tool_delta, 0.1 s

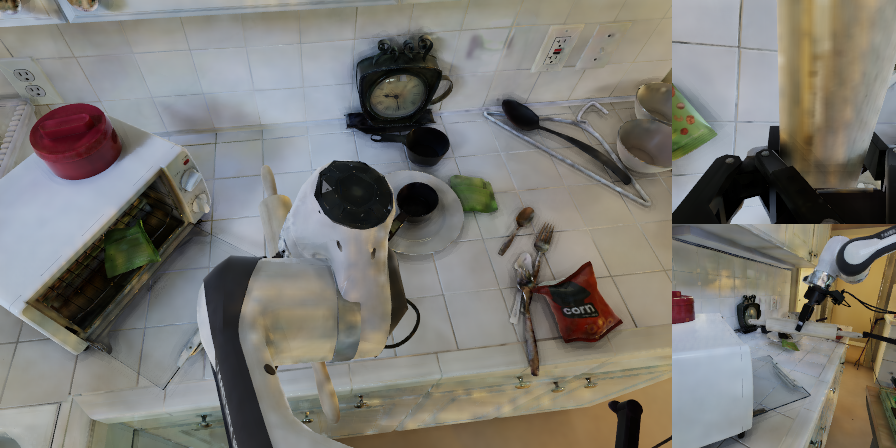R -66 613 301, -24 94 25, -94 -17 -28, 59. Camera 763, 0 84 54, 100 0 0

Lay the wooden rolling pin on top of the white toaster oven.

R463565467513495529459
